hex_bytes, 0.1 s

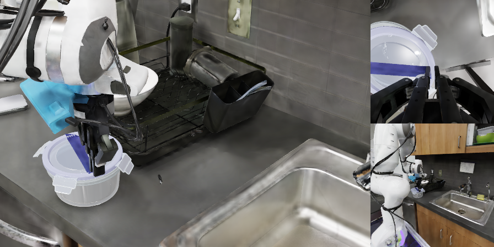R -155 586 864, -4 100 5, 51 6 -86, 10. Camera 696, 0 50 87, 100 0 0

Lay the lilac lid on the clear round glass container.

8087EC810800800800FE9
